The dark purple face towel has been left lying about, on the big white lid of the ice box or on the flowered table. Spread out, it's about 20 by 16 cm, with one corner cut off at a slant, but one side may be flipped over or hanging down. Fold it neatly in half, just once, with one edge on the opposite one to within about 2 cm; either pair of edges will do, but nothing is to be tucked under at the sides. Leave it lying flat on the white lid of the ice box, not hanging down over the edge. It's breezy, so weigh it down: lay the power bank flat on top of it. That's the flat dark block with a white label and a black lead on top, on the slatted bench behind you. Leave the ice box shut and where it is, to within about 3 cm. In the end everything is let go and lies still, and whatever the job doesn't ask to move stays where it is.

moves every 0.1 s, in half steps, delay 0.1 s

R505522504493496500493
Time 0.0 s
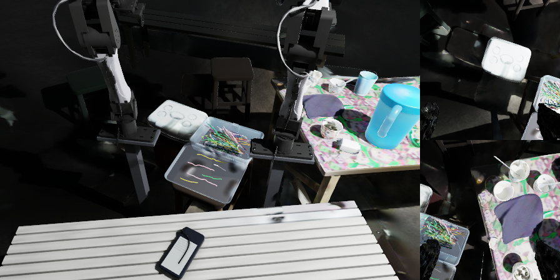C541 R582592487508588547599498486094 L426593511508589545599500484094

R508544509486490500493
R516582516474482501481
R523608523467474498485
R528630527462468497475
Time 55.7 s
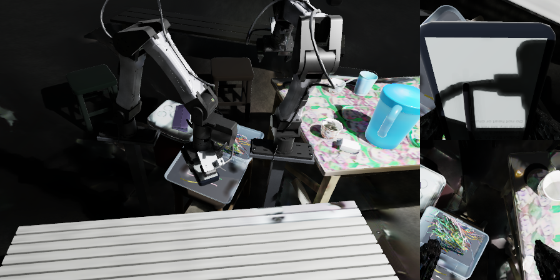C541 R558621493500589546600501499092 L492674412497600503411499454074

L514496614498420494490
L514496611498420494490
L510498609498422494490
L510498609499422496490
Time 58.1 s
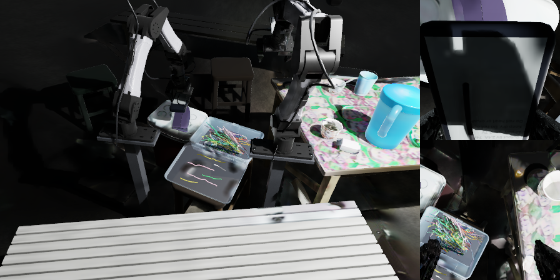C541 R558621493500589546600501499092 L462691527499600501599501489074

L496588534512486497490
L505586525511494498490
L506572523511498498490
L506562523511498498490
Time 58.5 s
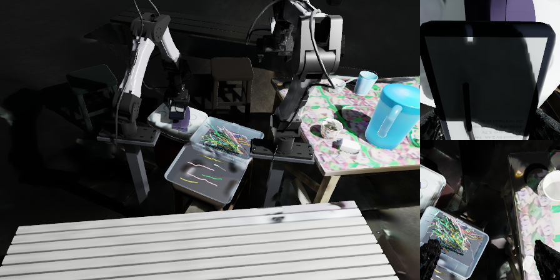C541 R558621493500589546600501499092 L460704529499600501600501498074

L504546524511500498490
L506538523511500498490
L503526519509500499490
L503520515507500500490
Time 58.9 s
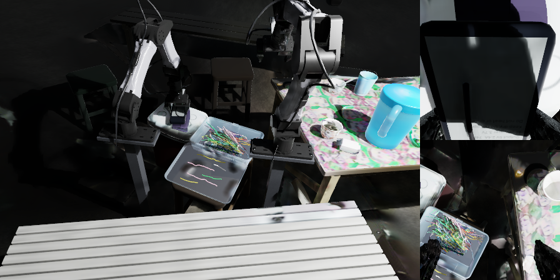C541 R558621493500589546600501499092 L460710530500600503600500498074

L501516512
L502514511
L500514507
L500516507
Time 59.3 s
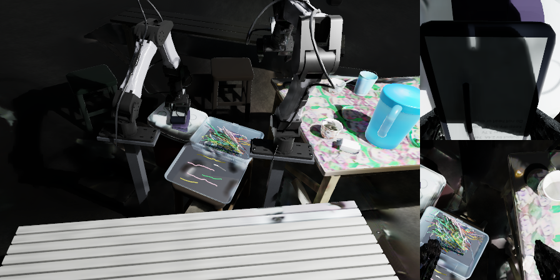C541 R558621493500589546600501499092 L460711531500600504600500498074

L497514507
L498512504
L499510503
L499508503
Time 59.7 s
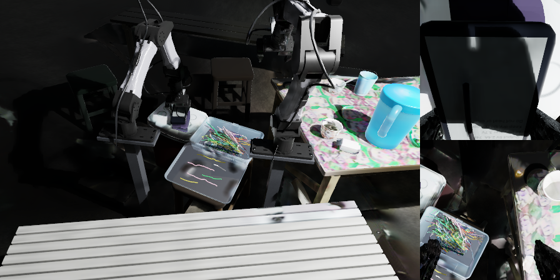C541 R558621493500589546600501499092 L461712531501600504600500498074

L499508503
L499508503
L499506503
L499506503
L499504503
L499504503
L499504503
L499504503
L498504501
L498504501
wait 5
L498502501502500499520
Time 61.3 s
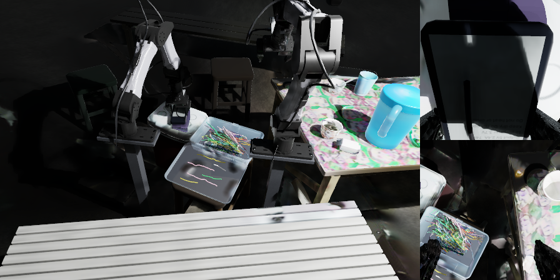C541 R558621493500589546600501499092 L461712531501600504600499498074

L498502501502500499520
L497500495498500501514
L495496486495500503500
L493498478491500504500
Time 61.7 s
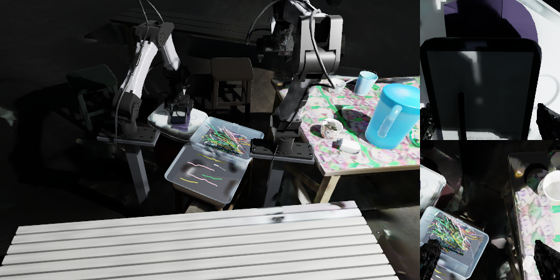C541 R558621493500589546600501499092 L462713534503600509600498498092

L490498478491500504500
L489478481491500504500
L492458481492500503500
L494424484493500504500
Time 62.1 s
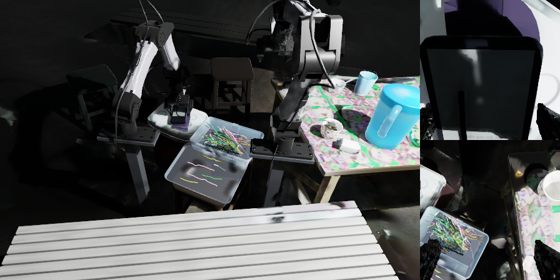C541 R558621493500589546600501499092 L461713533502600508600498498092

L498388494
L501364504
L499360506
L498380497
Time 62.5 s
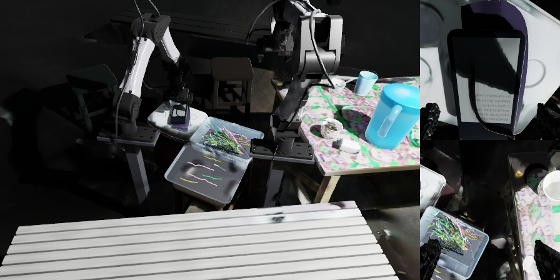C541 R558621493500589546600501499092 L461701533501600507600499498092

L496398491
L497414495
L501420502
L503432508
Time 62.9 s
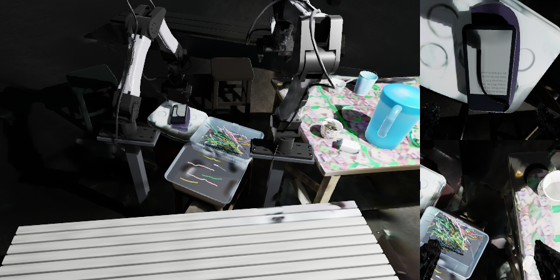C541 R558621493500589546600501499092 L460690531500600504600500499092

L504444509
L505454511
L506456513506500498500
L506456516508500497500
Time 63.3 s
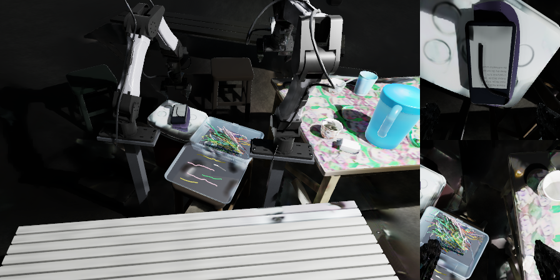C541 R558621493500589546600501499092 L460688530500600503600500499092

L506456516508500497500
L506462516508500497500
L505476511
L502492503
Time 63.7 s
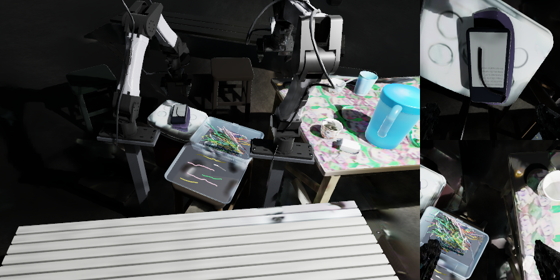C541 R558621493500589546600501499092 L461683532501600506600499499092

hold
L501504497
hold
hold
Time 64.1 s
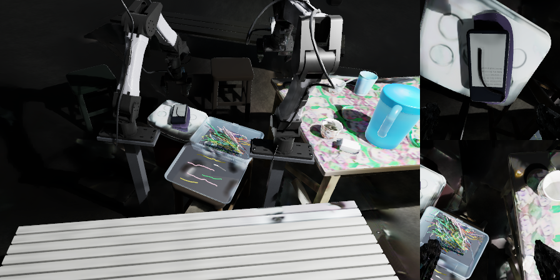C541 R558621493500589546600501499092 L461682533501600506600499499092

hold
hold
hold
hold
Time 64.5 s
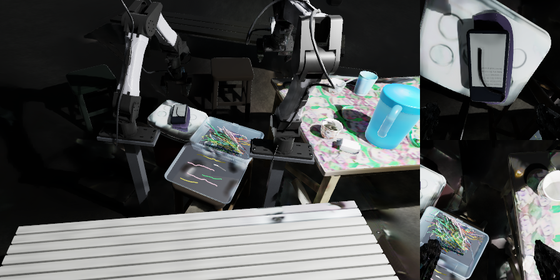C541 R558621493500589546600501499092 L461682533501600506600499499092

hold
hold
hold
hold
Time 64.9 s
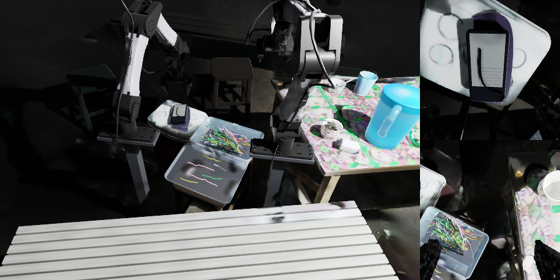C541 R558621493500589546600501499092 L461682532501600506600499499092

hold
hold
hold
hold
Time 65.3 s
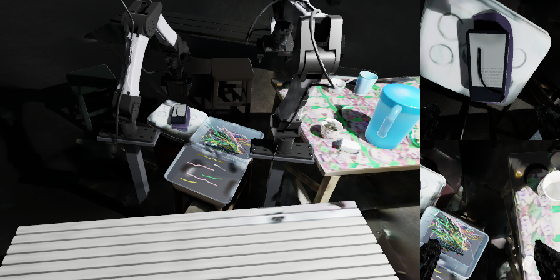C541 R558621493500589546600501499092 L461682532501600506600499499092

done
